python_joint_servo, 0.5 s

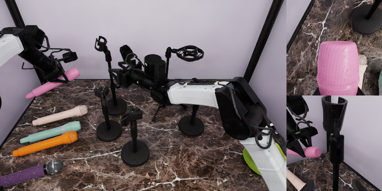R joints 46 137 108 30 -12 -2, 483 102 245, 57 82 2, 82 -57 3, 55. L joints -1 124 124 -67 22 58, 504 332 184, 35 -38 -86, -87 -48 -14, 39. Camera -171 -21 648, 77 2 -64, 2 -100 -1
right.servo_j([0.809, 2.385, 1.888, 0.519, -0.218, -0.031])
right.gripper.move(0.055)
left.servo_j([-0.015, 2.162, 2.160, -1.162, 0.383, 1.017])
left.gripper.move(0.039)

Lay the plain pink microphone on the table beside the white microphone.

right.servo_j([0.814, 2.387, 1.887, 0.517, -0.207, -0.033])
right.gripper.move(0.056)
left.servo_j([0.021, 2.416, 2.317, -1.293, 0.283, 1.094])
left.gripper.move(0.000)
